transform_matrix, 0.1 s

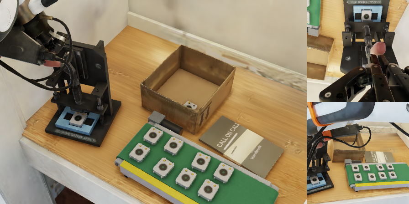R 553 216 326, 33 9 -94, -32 95 -2, 8. Camera 149 -369 899, 54 40 -74, 59 -81 0
matrix: -0.889 -0.320 0.328 0.553 -0.306 0.947 0.093 0.216 -0.341 -0.018 -0.940 0.326; gripper: 0.008

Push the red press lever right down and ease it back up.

matrix: -0.902 -0.321 0.288 0.587 -0.307 0.947 0.096 0.227 -0.304 -0.002 -0.953 0.364; gripper: 0.009
